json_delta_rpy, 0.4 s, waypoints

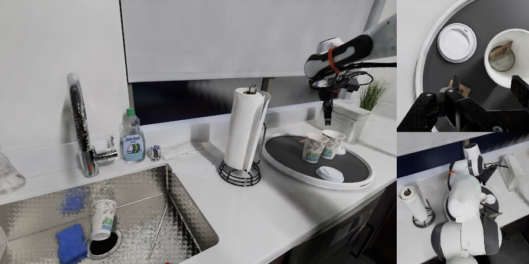R 666 -306 172, -14 -26 -96, -60 79 -12, 64. Camera 125 554 450, 85 -35 -40, -37 -93 5

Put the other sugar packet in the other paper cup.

{"arm": {"position": {"x": 46.8, "y": -12.1, "z": -21.8}, "rotation": {"roll": 16.8, "pitch": -15.1, "yaw": -19.0}}}
